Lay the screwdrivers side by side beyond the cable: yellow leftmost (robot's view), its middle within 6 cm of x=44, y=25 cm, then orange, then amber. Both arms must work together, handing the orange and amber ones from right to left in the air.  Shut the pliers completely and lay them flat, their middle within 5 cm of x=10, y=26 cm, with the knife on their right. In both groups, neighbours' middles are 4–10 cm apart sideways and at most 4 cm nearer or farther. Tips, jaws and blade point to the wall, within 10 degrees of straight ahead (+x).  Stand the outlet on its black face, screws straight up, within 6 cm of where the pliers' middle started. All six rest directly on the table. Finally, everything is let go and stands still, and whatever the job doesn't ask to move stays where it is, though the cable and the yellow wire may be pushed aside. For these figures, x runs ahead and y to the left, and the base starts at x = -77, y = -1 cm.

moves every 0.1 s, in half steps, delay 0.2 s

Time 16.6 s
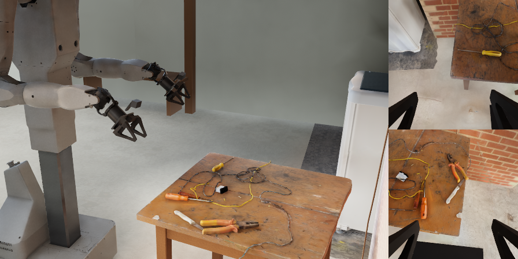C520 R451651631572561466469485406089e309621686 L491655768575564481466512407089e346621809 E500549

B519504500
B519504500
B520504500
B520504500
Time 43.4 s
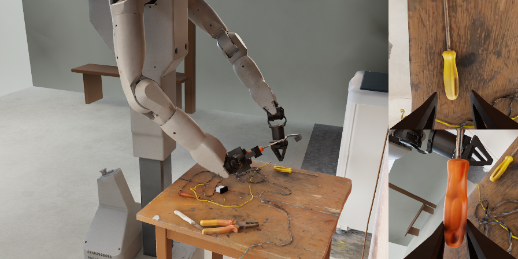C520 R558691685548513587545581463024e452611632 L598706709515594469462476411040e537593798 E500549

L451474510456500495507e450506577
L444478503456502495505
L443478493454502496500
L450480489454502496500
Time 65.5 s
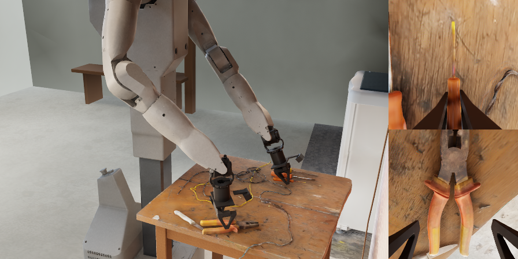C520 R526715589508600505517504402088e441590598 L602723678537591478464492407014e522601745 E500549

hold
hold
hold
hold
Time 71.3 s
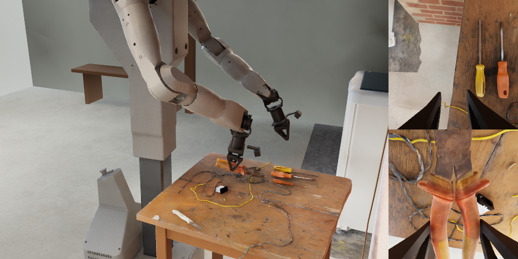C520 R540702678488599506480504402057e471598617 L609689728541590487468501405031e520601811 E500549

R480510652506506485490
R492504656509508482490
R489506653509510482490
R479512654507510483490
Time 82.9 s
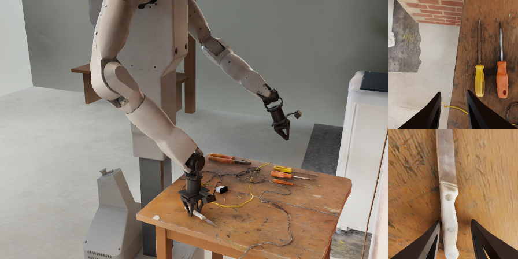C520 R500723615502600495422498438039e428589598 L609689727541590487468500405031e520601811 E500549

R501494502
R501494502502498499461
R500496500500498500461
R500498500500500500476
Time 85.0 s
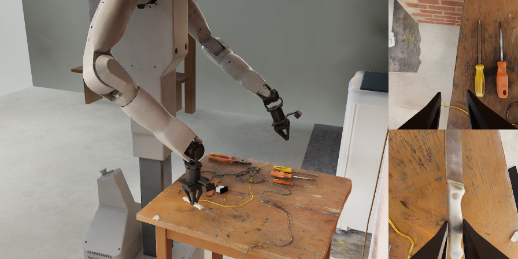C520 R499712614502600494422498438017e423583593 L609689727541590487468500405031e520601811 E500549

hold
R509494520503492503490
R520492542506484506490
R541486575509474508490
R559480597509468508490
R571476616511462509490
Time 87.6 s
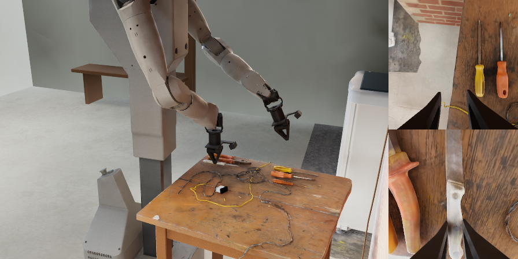C520 R525721726503600496466497406017e470612650 L609689727541590487468500405031e520601811 E500549

R504504501
R503500503
R504498505
R504498507
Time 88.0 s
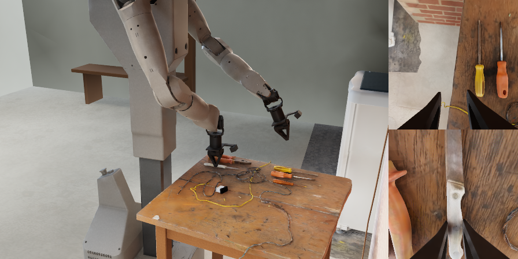C520 R525723724503600495465496406017e471612651 L609689727541590487468500405031e520601811 E500549

R502498506
R503498503
hold
hold
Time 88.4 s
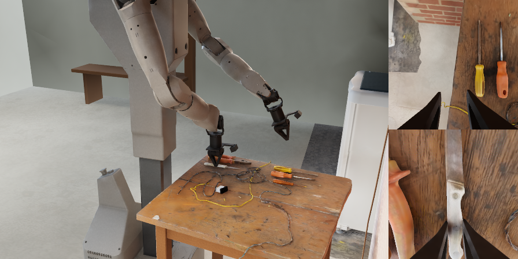C520 R526723725504600496466497406017e471612651 L609689727541590487468500405031e520601811 E500549

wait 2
R500498500500500500519
R500498500500500500519
R500498500500500500516
hold
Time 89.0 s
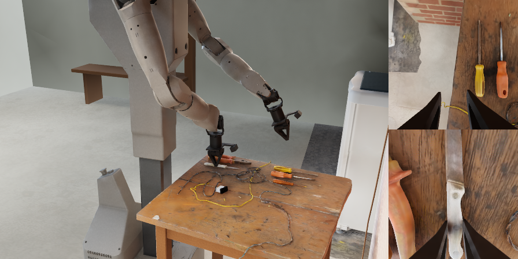C520 R526723725504600496466497406032e471612651 L609689727541590487468500405031e520601811 E500549

hold
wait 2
R500472500506500498500
R500448500510500497500
R498442482508486498500
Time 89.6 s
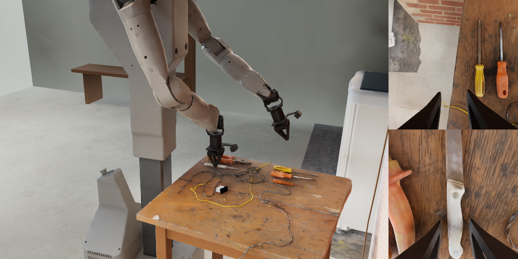C520 R525721726504600497466499406034e471612648 L609689727541590487468500405031e520601811 E500549

R503452457504472499500
R512470441497458499500
R516486440494452500500
R513490449494450500523e512480467
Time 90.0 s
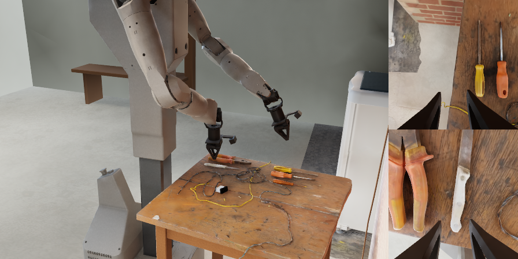C520 R524712723505600503485504401034e471609640 L609689727541590487468500405031e520601811 E500549

R515488455496450499523e501486470
R504490461496450501512
R497498453494448502500
R505494450494448502500e512476467
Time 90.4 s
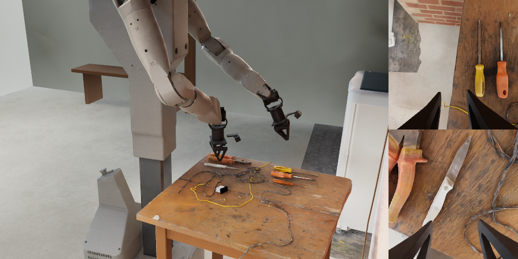C520 R525711715503600502528501404056e475604632 L609689727541590487468500405031e520601811 E500549

R522486446493450498500e511476469
R517488450495452497500
R503492453494450502500
R511490450494450500500e534462468
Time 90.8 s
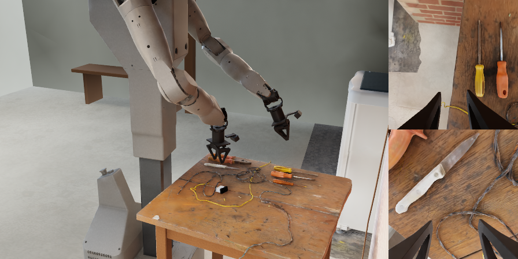C520 R525710707502600500562499421056e480599626 L609689727541590487468500405031e520601811 E500549

R528484449493450498500e531462471
R522486451493452498500
R514488451494450500500
R512488454496450499500e495482472
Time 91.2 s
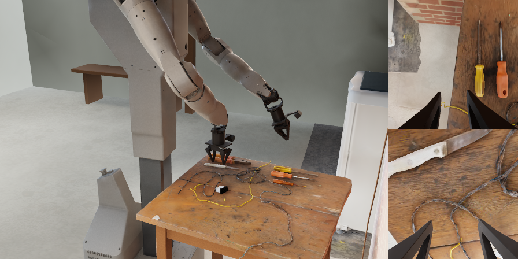C520 R528709700503600498584496446056e485594622 L609689727541590487468500405031e520601811 E500549

R505492450494448500500
R504492446494446502500
R504492446494442502500
R509490444494440500500e481486468
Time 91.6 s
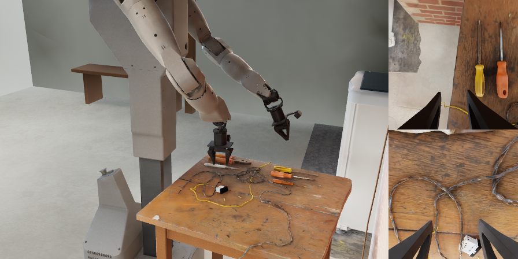C520 R528708693503600496598496482056e485590617 L609689727541590487468500405031e520601811 E500549

R509490443494440500500e479486469
R505492444494440502500
R505492446494442502500
R507490449494448500500e481486473
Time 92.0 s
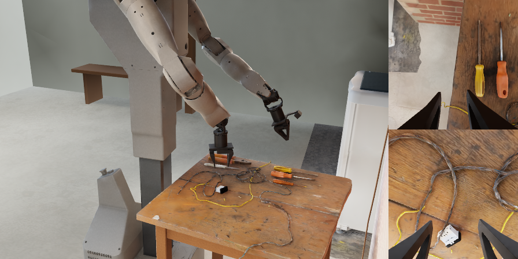C520 R530707685505600494598497518056e483588613 L609689727541590487468500405031e520601811 E500549

R506490454496450499500e477490474
R504496454498450501500
R498502450497450503500
R502524430494462502500e470498480
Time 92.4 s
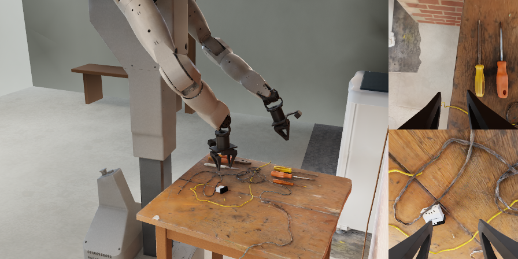C520 R532705677508600494584497554056e480586608 L609689727541590487468500405031e520601811 E500549

R512544414496476499500e460510488
R506550422498492501500
R488548443
R491524478e472516503
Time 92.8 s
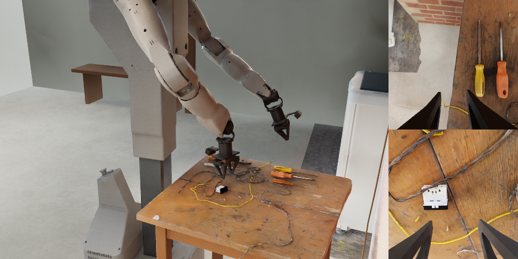C520 R534713661508599491571501570056e476586606 L609689727541590487468500405031e520601811 E500549

R499506498e478512503
R496500506
R492500501
R498498501
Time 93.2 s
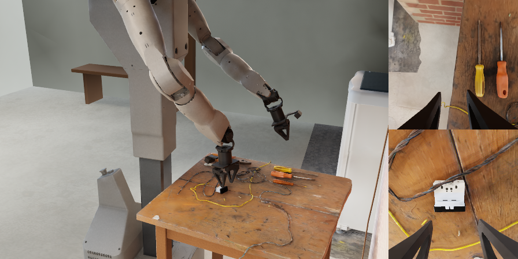C520 R533715660508599492571500570056e473588606 L609689727541590487468500405031e520601811 E500549

hold
hold
R494508502496500495500
R488518502490502489500
R488528502490502489500e461534523
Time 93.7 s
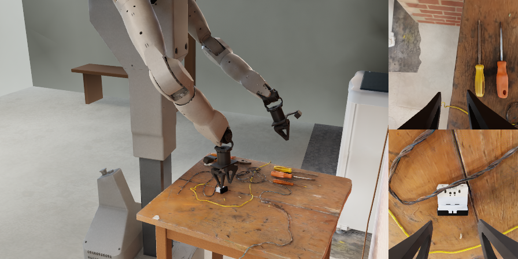C520 R533715660508599491571500570056e471589607 L609689727541590487468500405031e520601811 E500549

R485534511493500492500e456544531
R476534516494502494500
R468526519492500496500
R473512521495500497500e463526521
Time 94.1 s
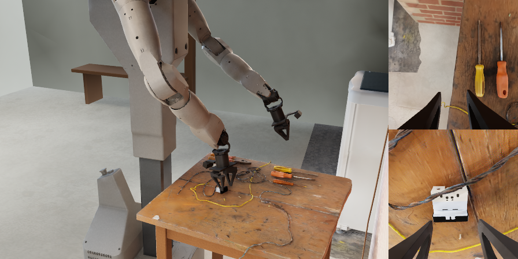C520 R532720660517597485572498569056e466594610 L609689727541590487468500405031e520601811 E500549

R482500523496500495500e454528521
R474502523497500497500
R457508524496500501500
R475506512e476512510
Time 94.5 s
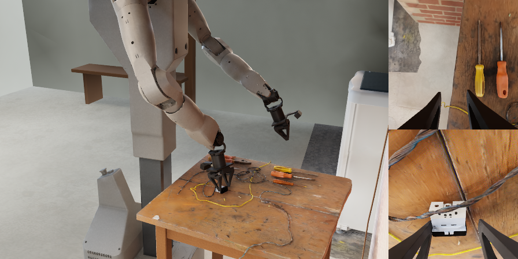C520 R528721665520596481572499570056e461599614 L609689727541590487468500405031e520601811 E500549

R495500504e482508508
R499498504
hold
hold
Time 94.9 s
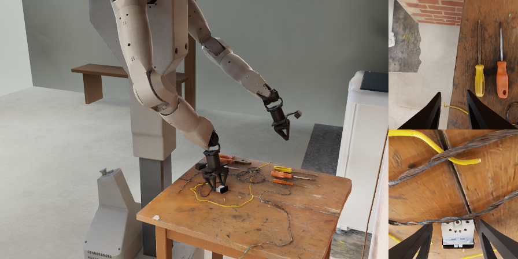C520 R526722665520596480573499569056e458601615 L609689727541590487468500405031e520601811 E500549

hold
hold
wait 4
R500498500500500500460
R500498500500500500460
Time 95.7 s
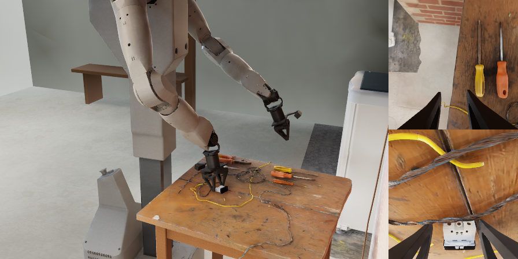C520 R525722665519596480572500569056e458601615 L609689727541590487468500405031e520601811 E500549

R501498502500500500460
R500498500500500500463
R502498499500500500463
R500498500500500500463
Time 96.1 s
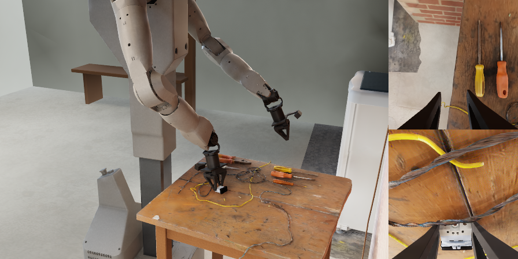C520 R525722666519596480572500569037e458601615 L609689727541590487468500405031e520601811 E500549

R500484500503500503490
R500470500506500506490
R502452499511500509490
R505444484512502511490e482476464
R504448480510502511490e481478466
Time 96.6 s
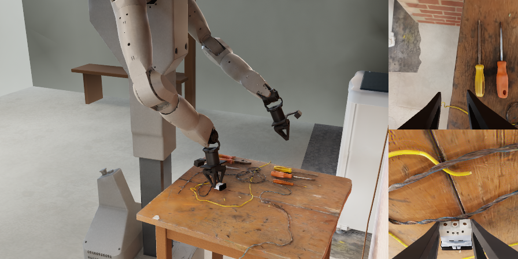C520 R525716669514598487572499570037e457599612 L609689727541590487468500405031e520601811 E500549

R498458486509500510490
R490478495506500506490
R491494497
R496498495
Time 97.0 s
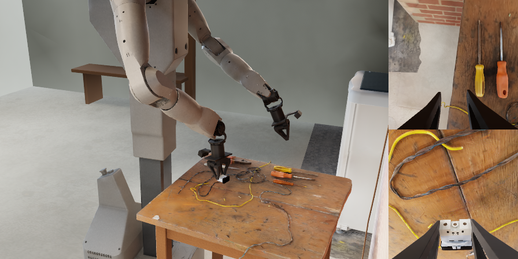C520 R526709667510599492572498570037e456596608 L609689727541590487468500405031e520601811 E500549

R496500495
R496500493
R496500493
R496498495
R499498496
hold
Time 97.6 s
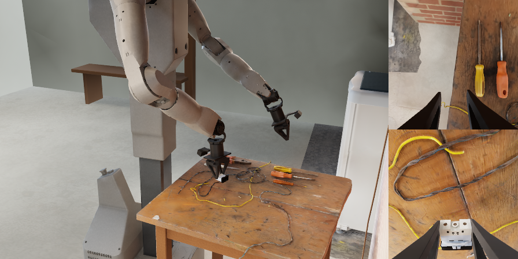C520 R526709667510599492572499569037e455596607 L609689727541590487468500405031e520601811 E500549

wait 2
R500498494505506496490
R501498485510512492490
R501498470517522486490
R502498460520528483490
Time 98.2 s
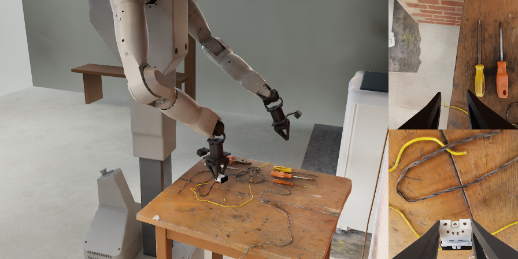C520 R526709666511599495575495567037e453595606 L609689727541590487468500405031e520601811 E500549

R497498453524534482490
R495498451525536481490
R492500450527536479490
R493500452527536479490
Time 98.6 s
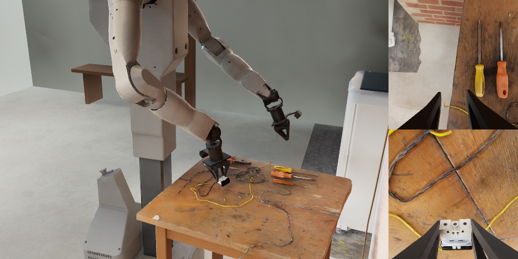C520 R528708657527596510586471541037e441592601 L609689727541590487468500405031e520601811 E500549

R491500453525536481490
R491502453525536481490
R493500454525536479490
R493500454527534479490
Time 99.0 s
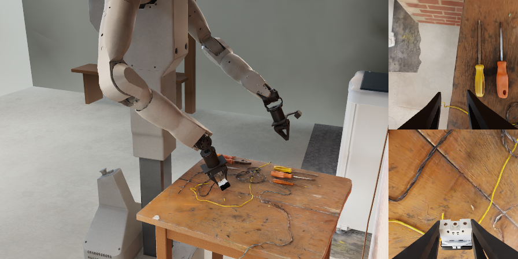C520 R529707648545587518588453510037e430590599 L609689727541590487468500405031e520601811 E500549

R492502456527534481490
R493502454527536481490
R495500453527536481490
R495498458527536479490
